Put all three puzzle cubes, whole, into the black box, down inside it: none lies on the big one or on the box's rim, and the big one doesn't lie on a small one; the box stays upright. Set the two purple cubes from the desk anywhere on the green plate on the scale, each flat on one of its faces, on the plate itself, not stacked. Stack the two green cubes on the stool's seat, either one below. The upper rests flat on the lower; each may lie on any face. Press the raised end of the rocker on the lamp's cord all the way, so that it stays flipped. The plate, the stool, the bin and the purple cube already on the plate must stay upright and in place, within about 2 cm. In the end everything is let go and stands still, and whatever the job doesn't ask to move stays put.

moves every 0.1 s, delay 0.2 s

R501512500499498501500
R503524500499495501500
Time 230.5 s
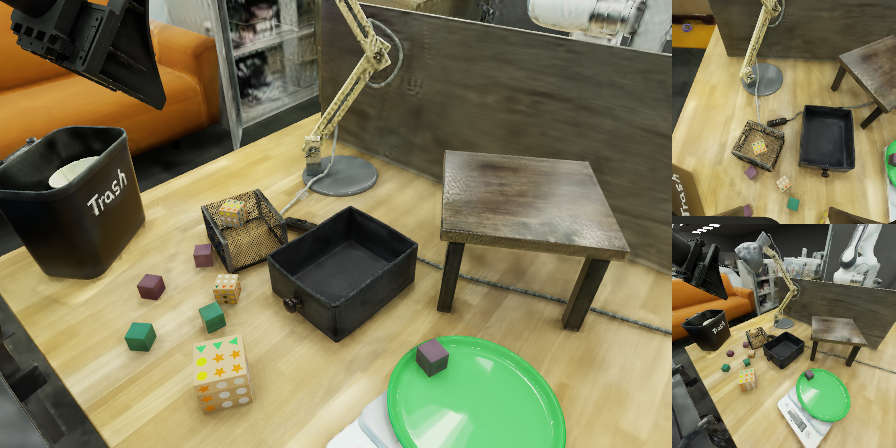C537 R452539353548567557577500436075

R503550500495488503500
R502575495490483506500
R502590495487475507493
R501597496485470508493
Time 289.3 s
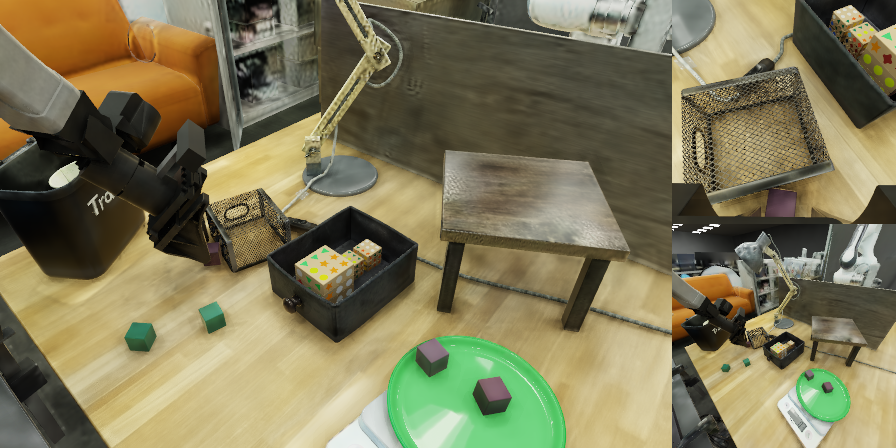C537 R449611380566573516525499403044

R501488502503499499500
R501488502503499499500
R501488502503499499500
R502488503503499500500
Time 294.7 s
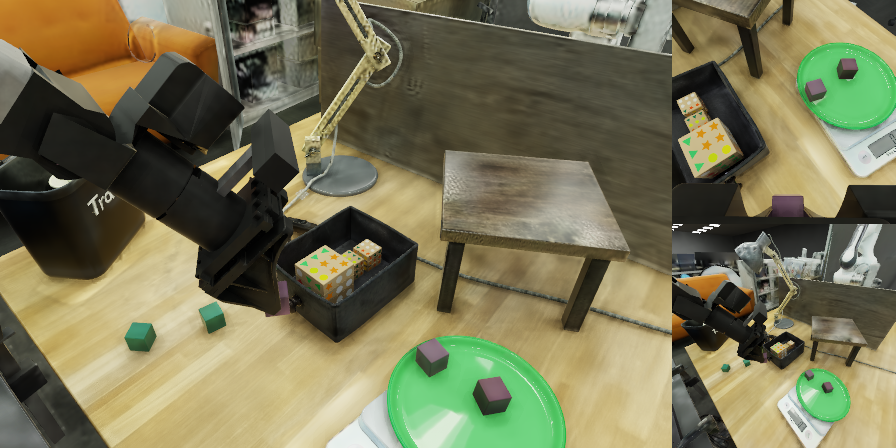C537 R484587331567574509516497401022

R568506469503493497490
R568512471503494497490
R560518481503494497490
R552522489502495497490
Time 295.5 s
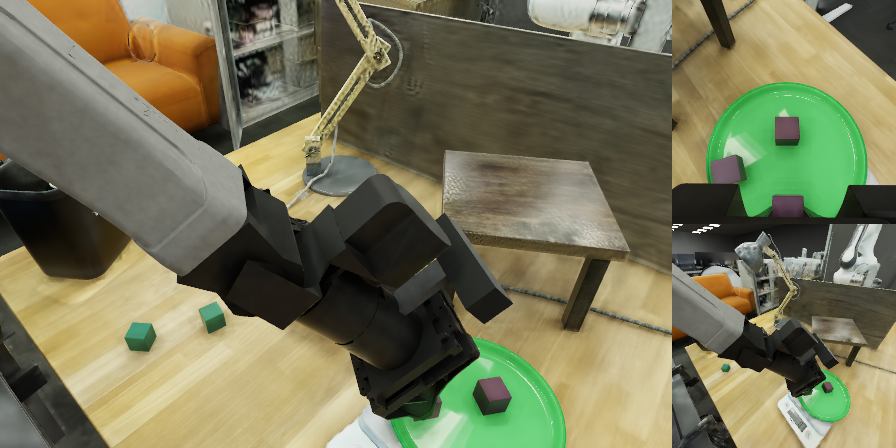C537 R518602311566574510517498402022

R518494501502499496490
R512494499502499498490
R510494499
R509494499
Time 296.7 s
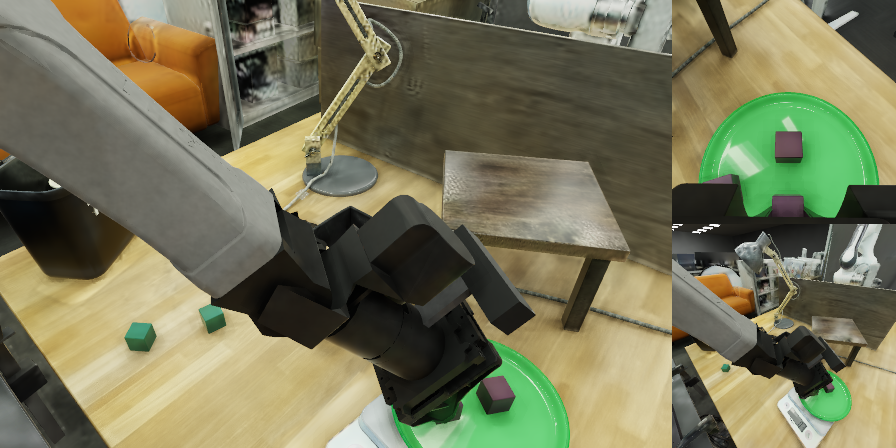C537 R524605312568572514520500402022

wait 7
R500499500500500499519
R500499500500500499519
R500499500500500499515
hold
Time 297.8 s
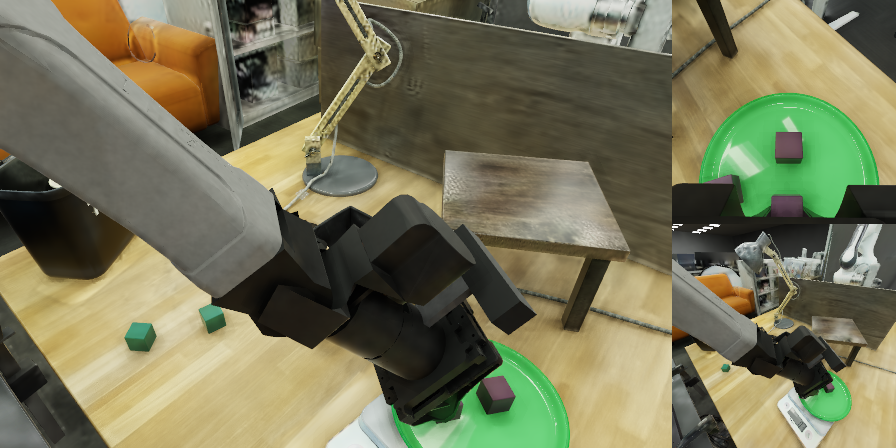C537 R524605312568572514520500402034

hold
hold
hold
R493483498500500499500
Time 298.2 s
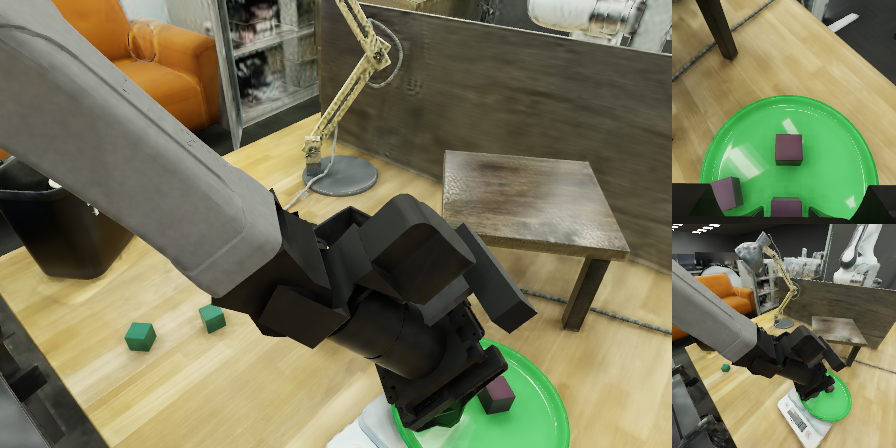C537 R525605313568572514520500402039

R487465497500500498500
R475454499500499497500
R471447502501498495500
R451462512501494496500
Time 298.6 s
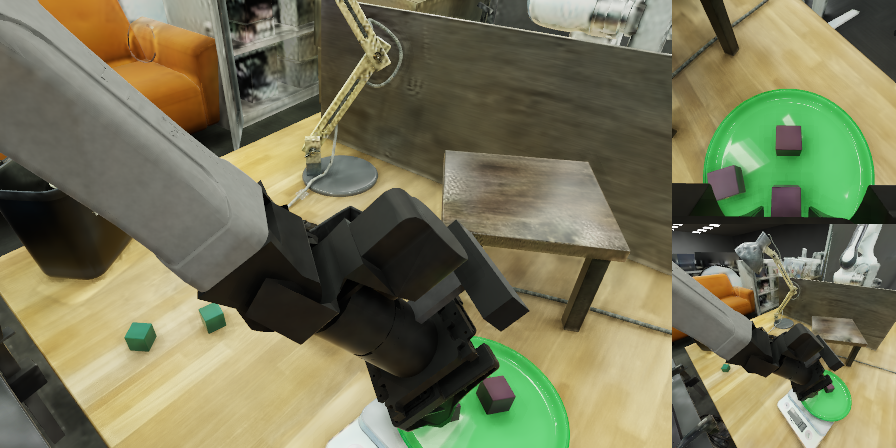C537 R521602312568572514520500402039

R433480521501491498500
R420500533501488499507
R419507539501486499507
R420509539501486498507
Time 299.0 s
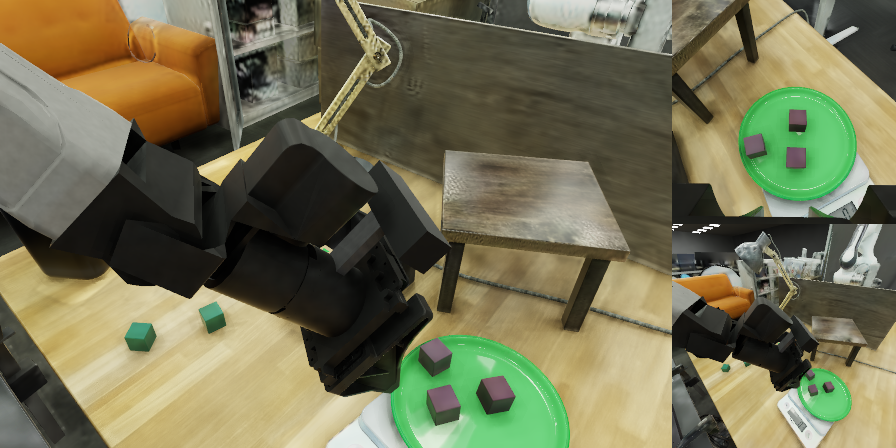C537 R506590314571568518525499403041

R422509537502487496500
R424511536503489496505
R424515535503490497500
R427518532502492498505
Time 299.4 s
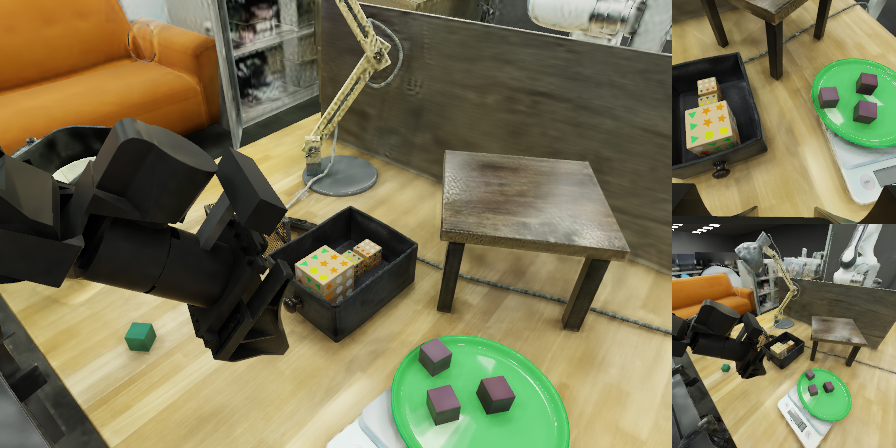C537 R479593328569565533544499410050

R430518529502495498500
R447515520502499499500
R461511513502503499500
R481507504501506500500
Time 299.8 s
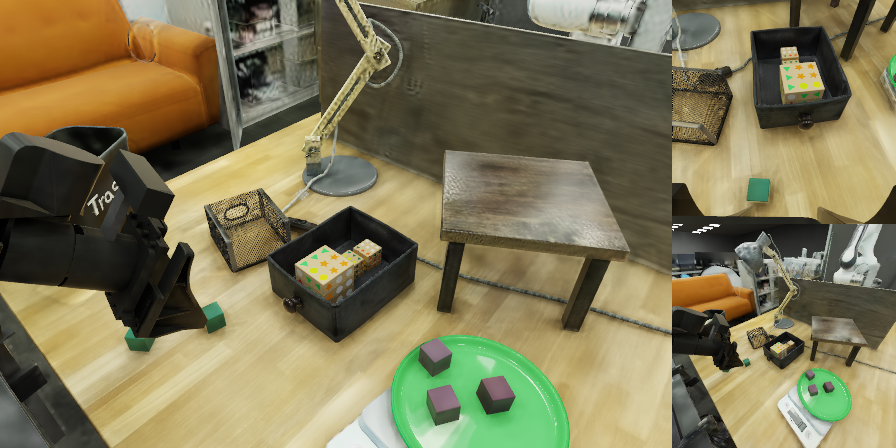C537 R454598341564561546559499419055

R491507498500506501500
R497506493499506501500
R497506494498503501500
R496506495
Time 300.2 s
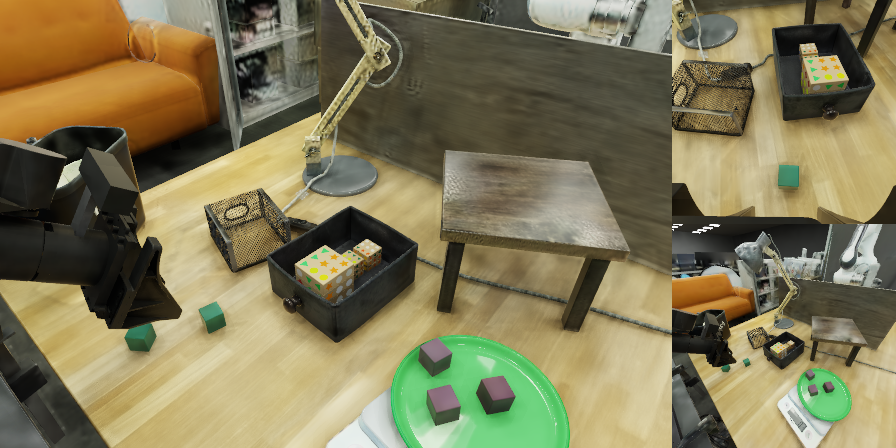C537 R448599345566559546557500418055

R495506496
R495506496
R497505497
R498503498
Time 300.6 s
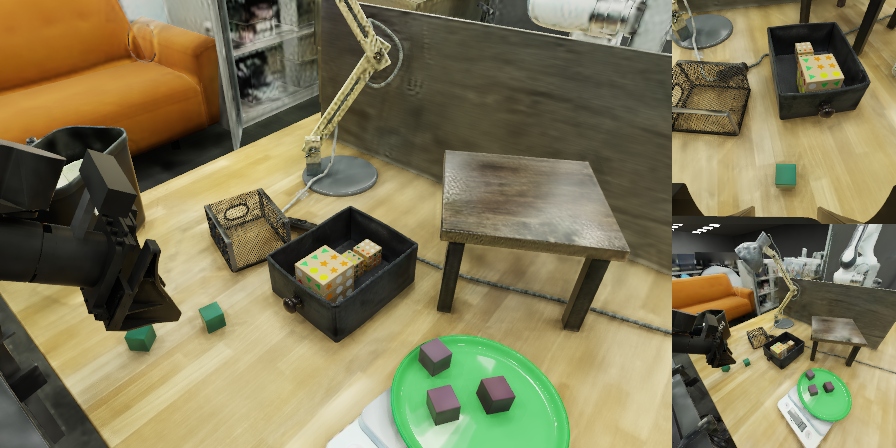C537 R448599344567559545556500417055

hold
hold
hold
hold
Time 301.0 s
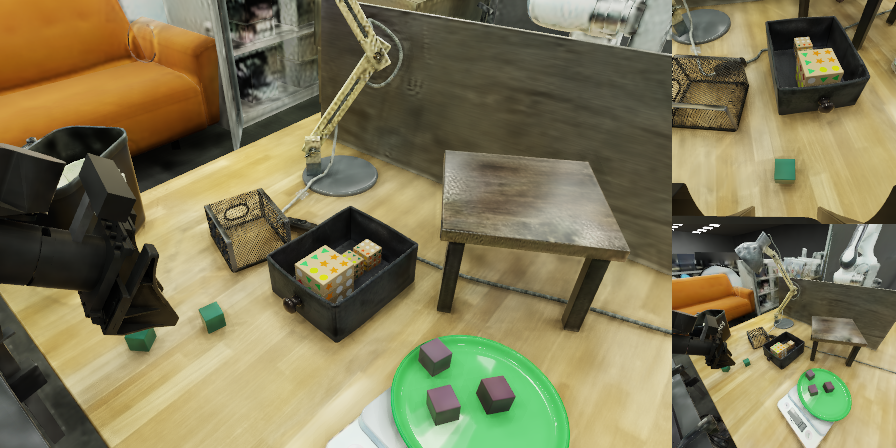C537 R447600343567560544555500417055

R506508504
R513516509
R520524514
R527524519
R528517523503499499500
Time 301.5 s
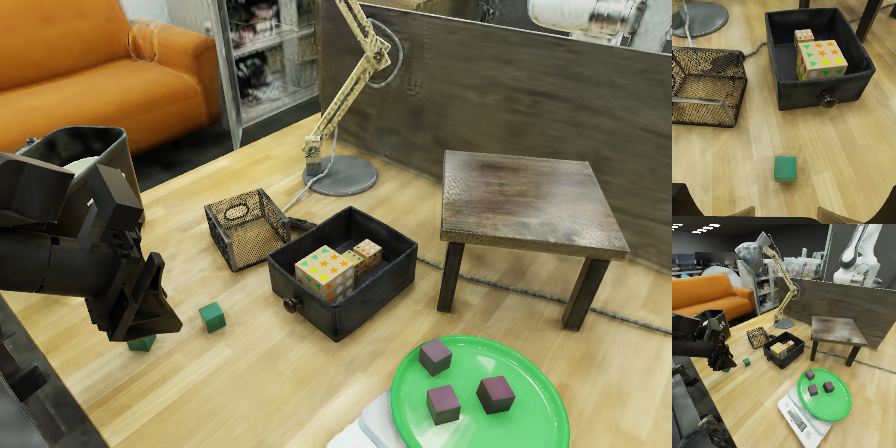C537 R448605344566562543555499417055

R524513521503498499500
R519508517503498499500
R517505515502498498500
R514500513502498498500
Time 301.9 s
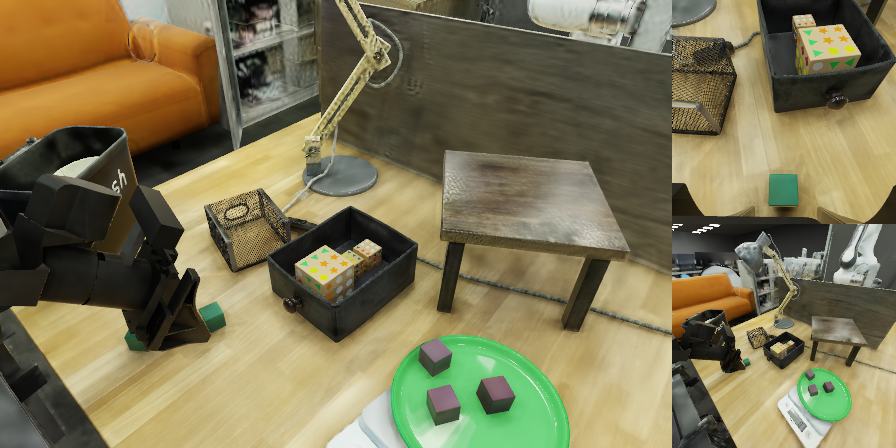C537 R454613347566562542554499416055

R511496511503498498500
R510495509503498498500
R509495508503498498500
R509496508502498499500
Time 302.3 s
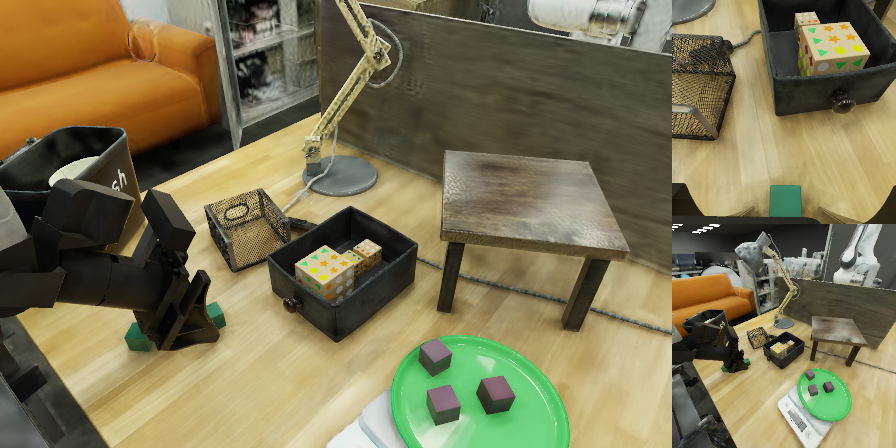C537 R455615349566562542554499416055

R508496507
R507496507
R503498504
R501499502
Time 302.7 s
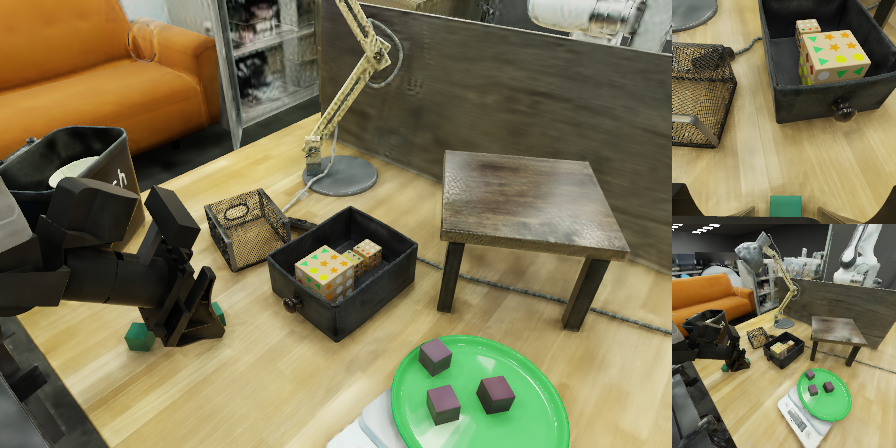C537 R457614350566561543555500417055

hold
hold
hold
hold
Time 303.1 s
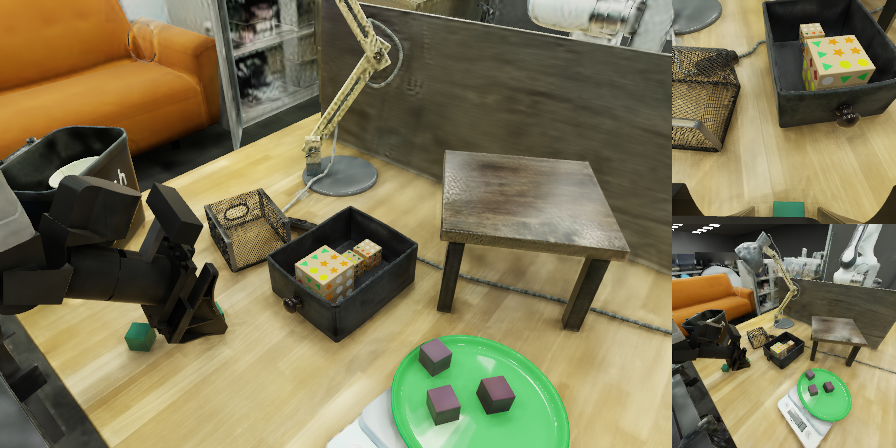C537 R457614351566561545556500417055

hold
R501500499500501499460
R501500500500501499460
R501500500500501500469
R500500499500501500487
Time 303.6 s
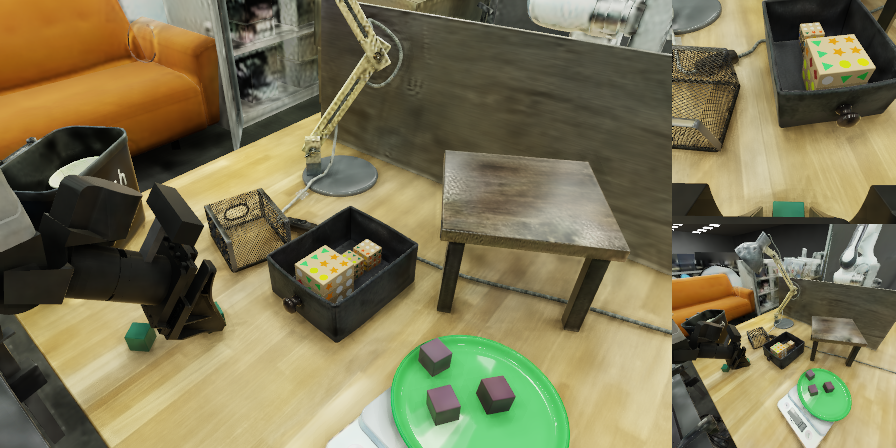C537 R457614351566561544556500417041

R500500499500501500488
R500500499500501500489
hold
R502482501501501499490
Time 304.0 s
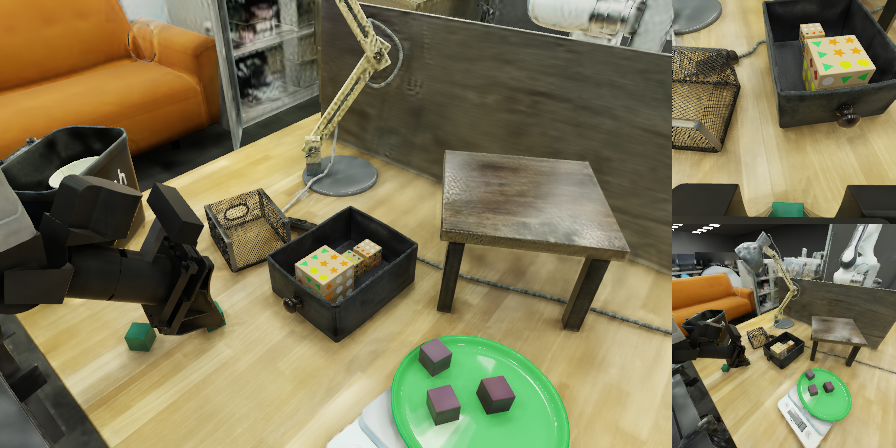C537 R458614351566561545556500417022

R503464503502500498490
R515441505504501497490
R529424509506501495490
R548424512506502495490
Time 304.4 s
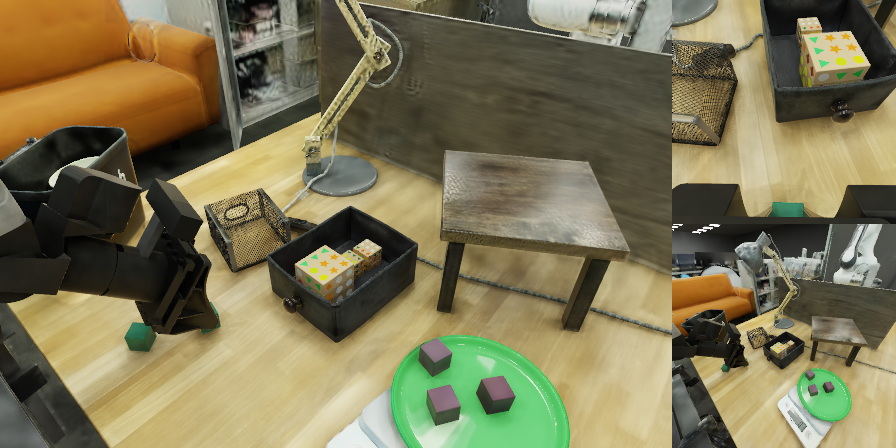C537 R457611349564564541556498417022

R559428515506500495490
R566441514504499497490
R568449513503498498490
R572456515503498498490
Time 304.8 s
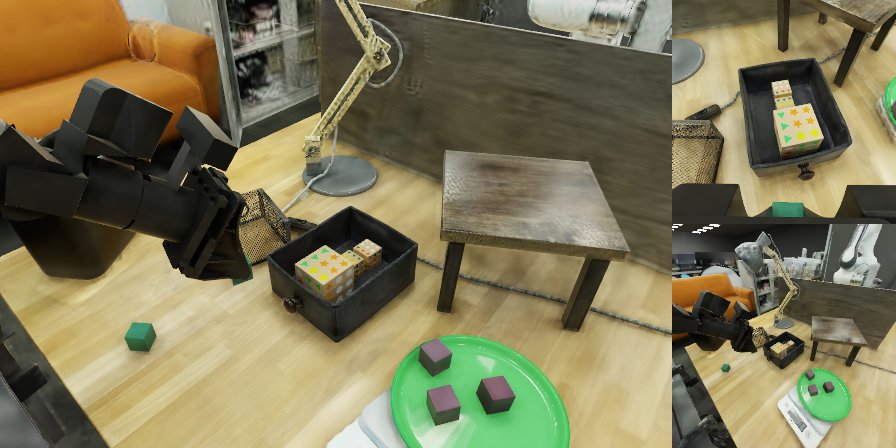C537 R470592350568563538550499413022

R572466514
R572475513500497500490
R574477513501498500490
R577480514
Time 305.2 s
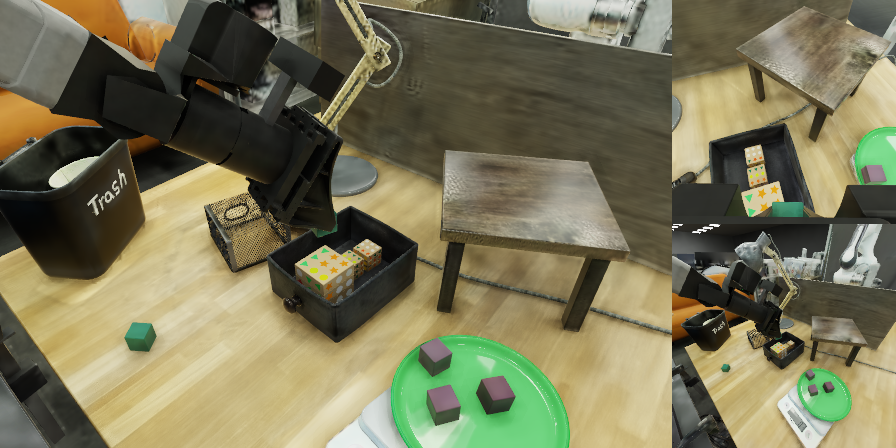C537 R499576353571561536545499411022

R579483514501498499490
R572493514
R564501514501497499490
R543513512501497500490
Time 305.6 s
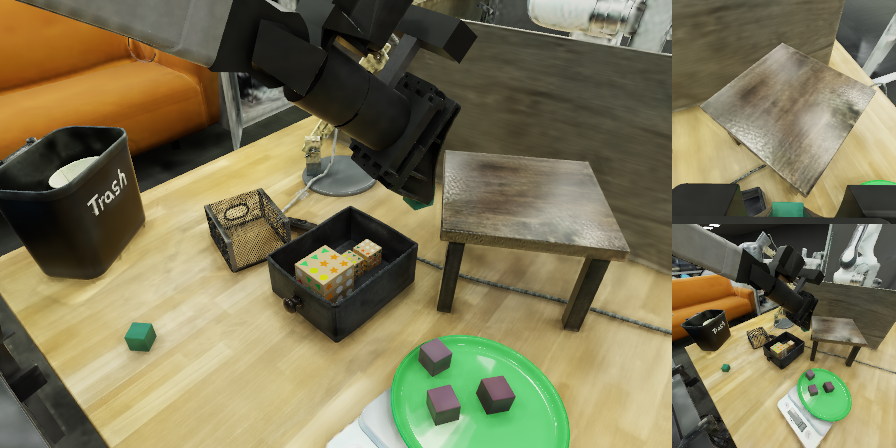C537 R526570356571562533543499410022

R528520511501497500490
R513521508500497500490
R507518507500497501490
R504510506501497500490
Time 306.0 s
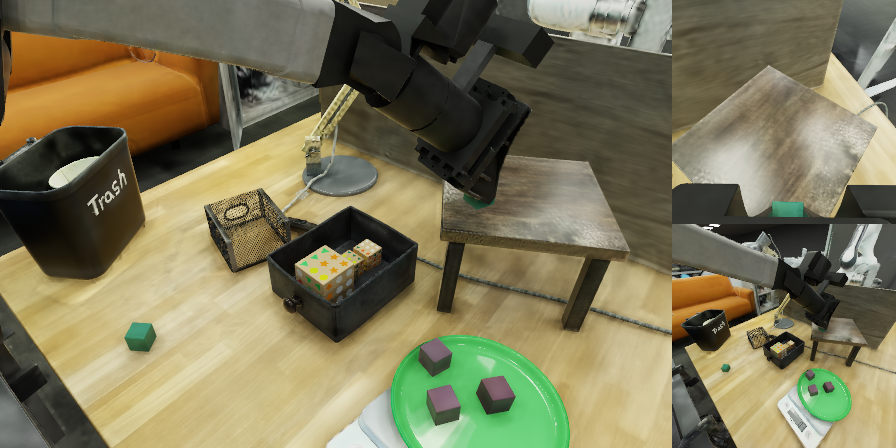C537 R541574359572561533543499409022

R504503506501497499490
R503499505502497499490
R503499505501497499490
R502500504501497499490
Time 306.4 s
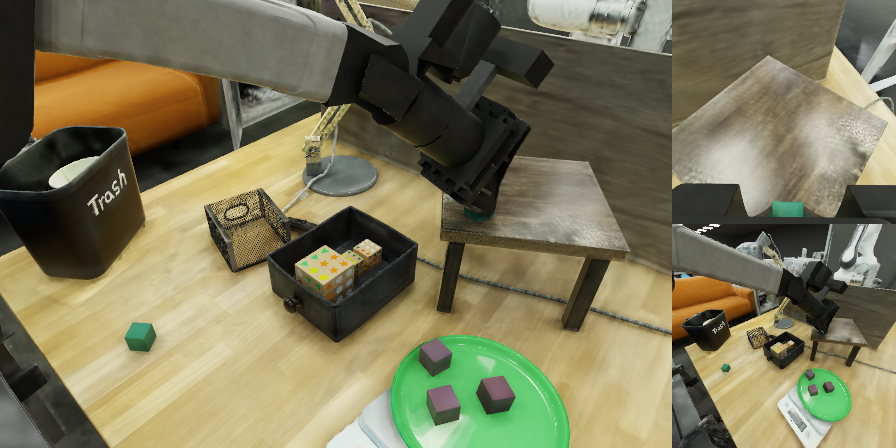C537 R542577359571562533543499410022

R502500504501497499490
R501501503
R501502501
hold
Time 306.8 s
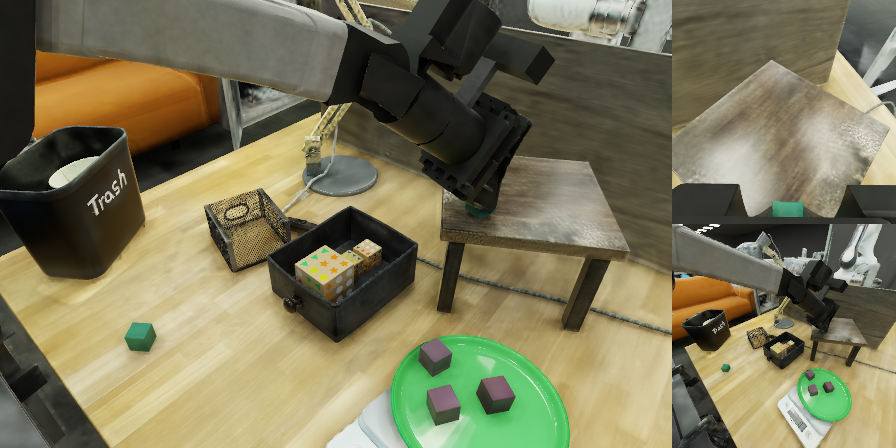C537 R542577360571561535544499410022

hold
hold
hold
hold
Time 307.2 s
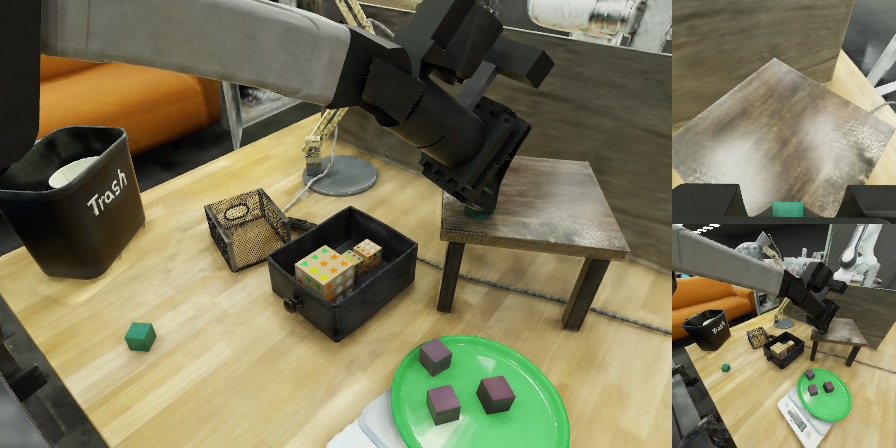C537 R542578360570561536546500411022

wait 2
R500499500500501500519
R500499500500501500519
R500500500500501500515
hold
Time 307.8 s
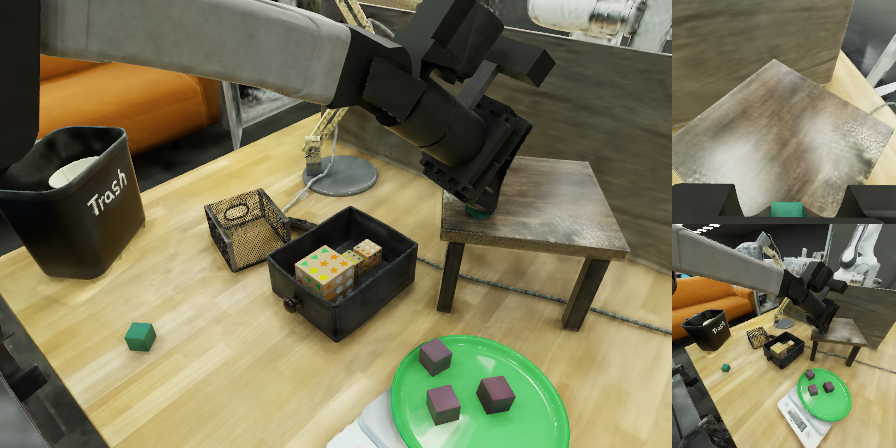C537 R542577360571561536546500411034

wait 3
R493482498501500499500
R488464495502500498500
R478456491501498498500
R470448488501497498500
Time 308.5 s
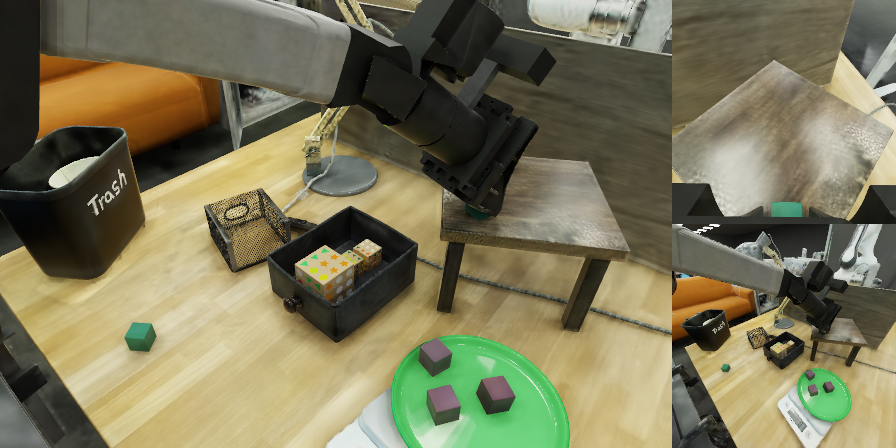C537 R542577360571561536546500411040

R454455484501493497500
R440470481501489498500
R426493479500484500500
R421508480499480501500
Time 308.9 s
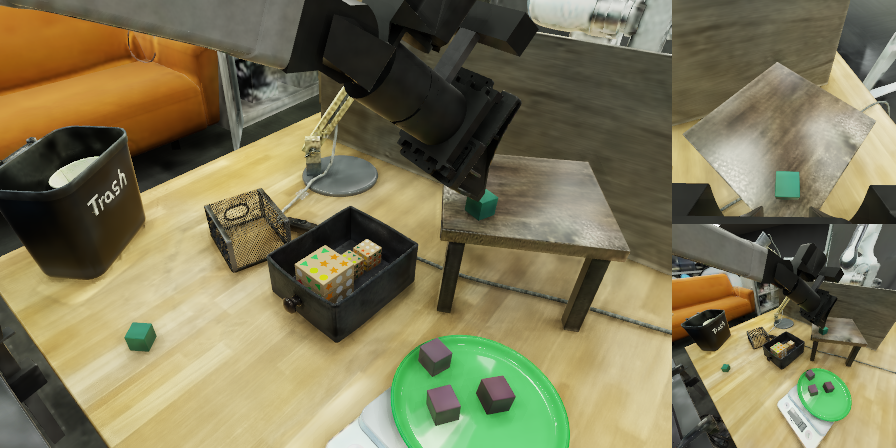C537 R533568356570561537547500412040

R418515480499476501505
R419515480500474500505
R420514481501472498506
R421513483501471497500
